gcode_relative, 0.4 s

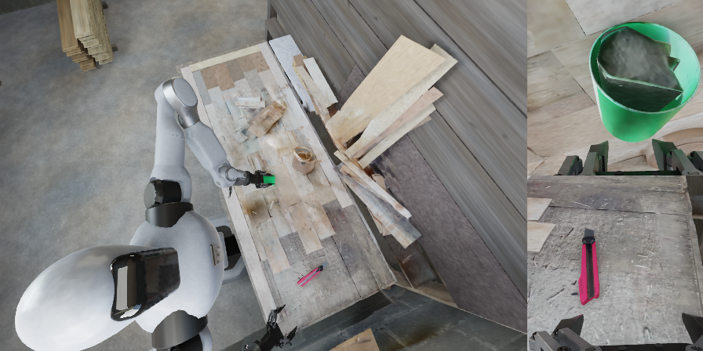R 297 -334 99, 78 20 -60, 26 -97 2, 90. L 382 278 68, 74 -3 -67, 15 98 12, 41. Camera 268 19 1044, 7 29 -95, 97 -25 0

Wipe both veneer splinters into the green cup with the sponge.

T2 G91 G1 X-9.9 Y6.1 Z12.9 A2.6 B11.0 C0.3 S89.8
